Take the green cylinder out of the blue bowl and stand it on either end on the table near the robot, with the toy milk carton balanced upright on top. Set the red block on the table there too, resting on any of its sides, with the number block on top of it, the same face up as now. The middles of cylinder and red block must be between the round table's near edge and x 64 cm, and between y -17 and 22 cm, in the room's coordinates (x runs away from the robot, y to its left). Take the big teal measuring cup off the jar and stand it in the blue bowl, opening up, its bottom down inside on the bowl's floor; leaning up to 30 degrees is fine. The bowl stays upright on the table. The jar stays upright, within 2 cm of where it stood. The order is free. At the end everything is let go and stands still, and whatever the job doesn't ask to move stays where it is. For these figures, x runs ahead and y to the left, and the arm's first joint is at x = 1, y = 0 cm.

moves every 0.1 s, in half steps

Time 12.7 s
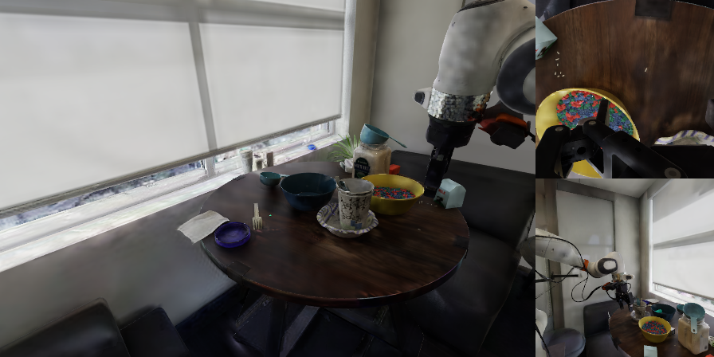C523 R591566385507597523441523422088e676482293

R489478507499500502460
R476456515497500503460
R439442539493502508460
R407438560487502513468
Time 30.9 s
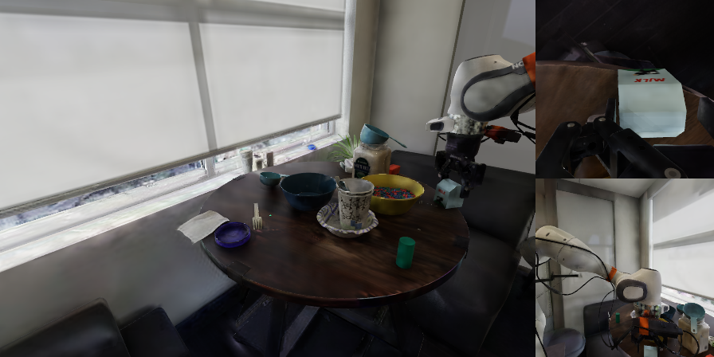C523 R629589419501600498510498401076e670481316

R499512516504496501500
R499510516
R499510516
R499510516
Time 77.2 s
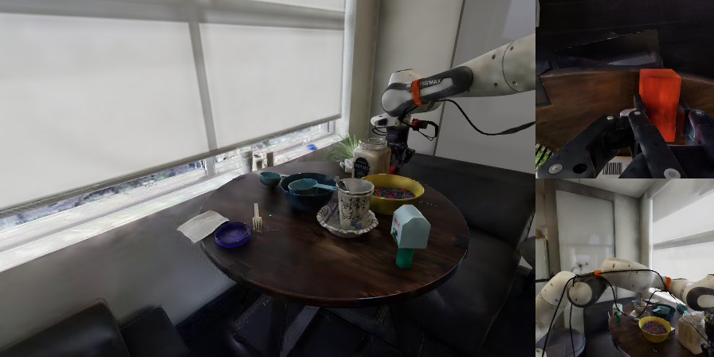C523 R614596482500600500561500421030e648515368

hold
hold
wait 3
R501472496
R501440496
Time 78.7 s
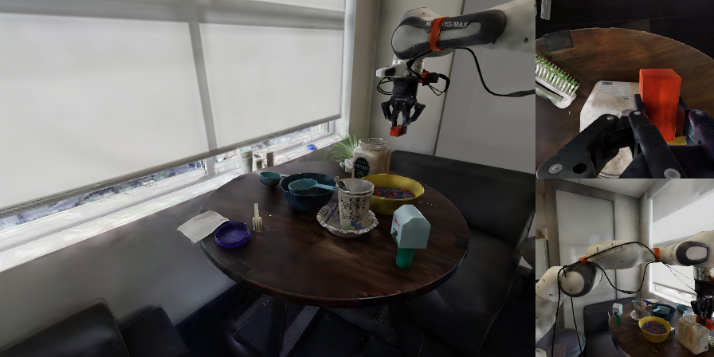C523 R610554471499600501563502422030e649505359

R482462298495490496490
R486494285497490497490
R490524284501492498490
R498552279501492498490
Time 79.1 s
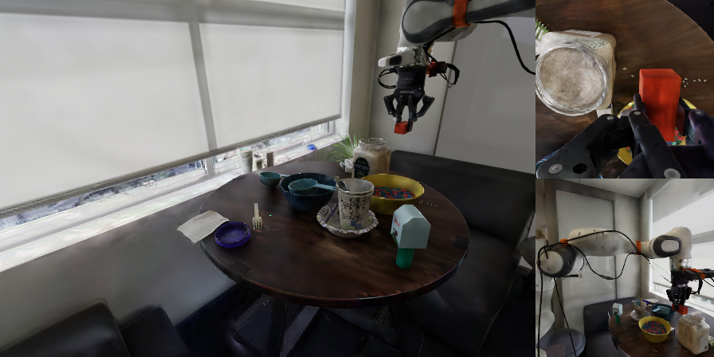C523 R603548448499600501567501425030e653490340

R505580277499492497490
R509596278499494497490
R508598288501494498490
R504588299504494501490
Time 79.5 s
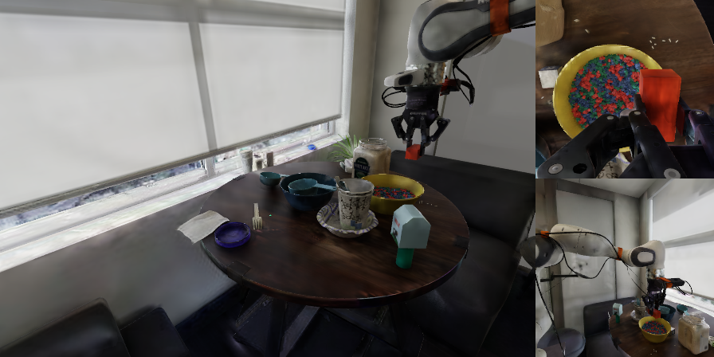C523 R600560420502600498570497429030e659482319

R502584307505494504490
R500582313506494506490
R499592323506496506490
R500602332506496508490
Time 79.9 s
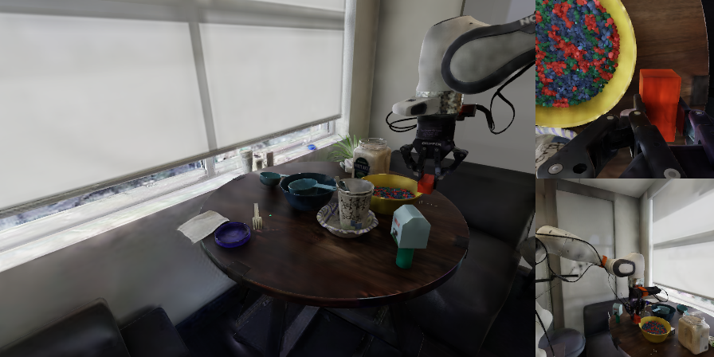C523 R596573395504600499573496432030e665480304

R504610365504498508490
R509614394504500508490
R513598435504502508490
R512580462503502509490
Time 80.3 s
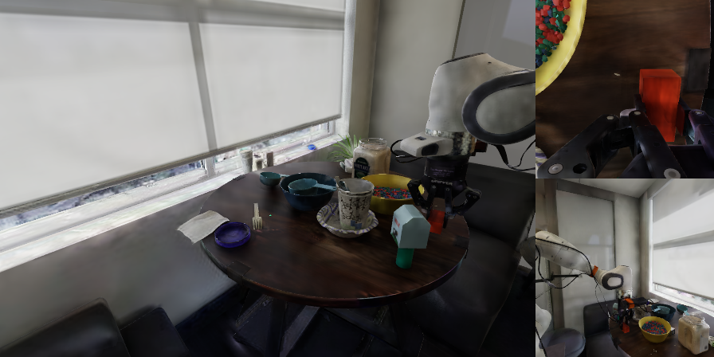C523 R596590381504600500574497433030e668481298

R509552478501504509490
R505534485501504509490
R502518488499504508490
R501510490500502506490
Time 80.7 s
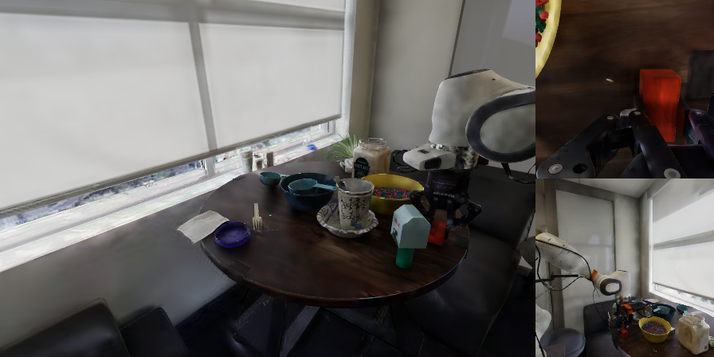C523 R597595380503600500574498433030e667481298

R501506490500502506490
R501504490502502507490
R501504490502502507490
R501504490500502506490
R502502488500502506490
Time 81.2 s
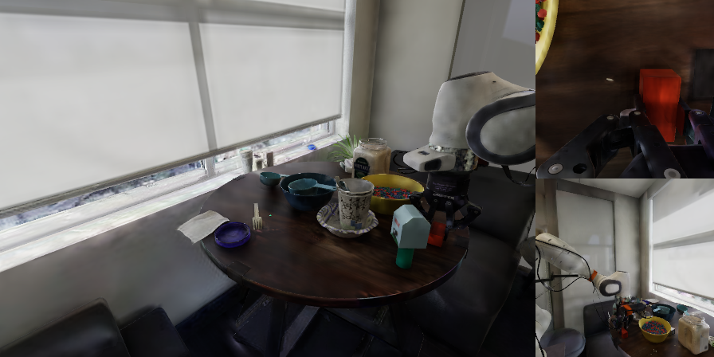C523 R596596380502600500574499433030e667481298

R503498490
R504496495
R505496497
R503496499
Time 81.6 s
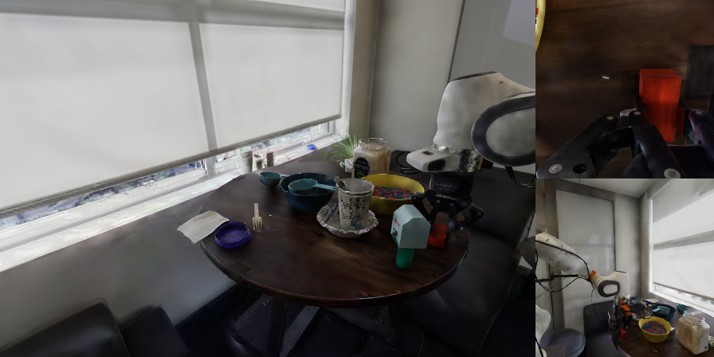C523 R597596379500600500573500432030e669481297

hold
hold
hold
hold
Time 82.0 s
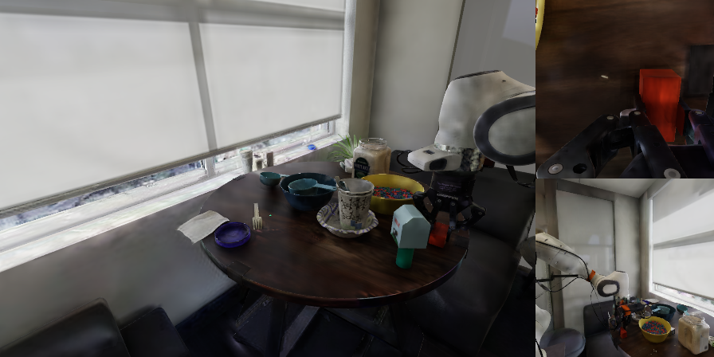C523 R597595379500600501573501432030e669481296

R499502502498498499520
R499502502498500499520
R499502502498500499520
R499502502498500499514
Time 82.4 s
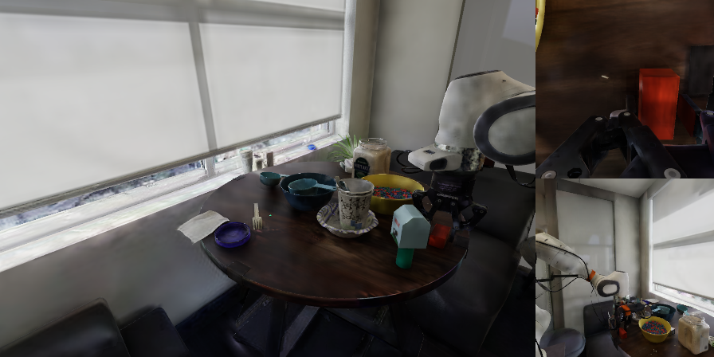C523 R597595379500600501573501432047e669481297

R499502502500500500505
hold
hold
R499474502501500498511
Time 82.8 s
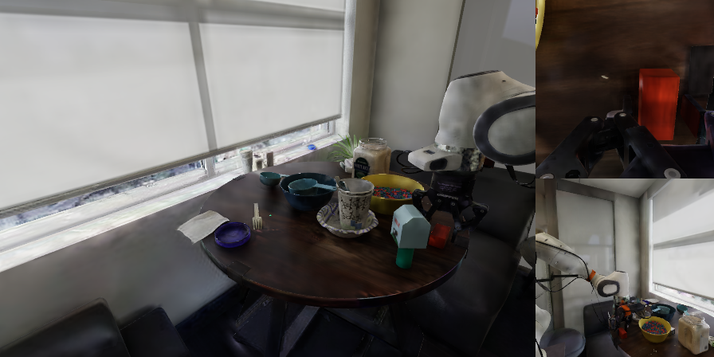C523 R597595379500600501574501432051e669481296

R499446502501500498511
R491404520501514496509
R486370537502528494500
R474378567503552490500
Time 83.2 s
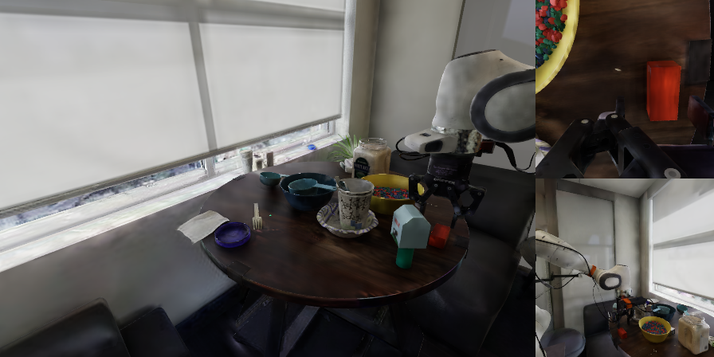C523 R594584382499600501569501427061e669481297

R470400591504568487500
R465438608506578483500
R457468619502582482500
R450490622502584482500
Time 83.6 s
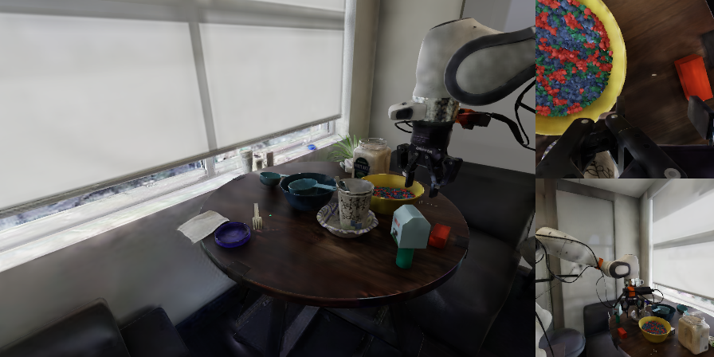C523 R590573394502600504542503409061e665480302

R447498624500586481500
R446500626502586482500
R446498626502586482500
R446498626504586482500
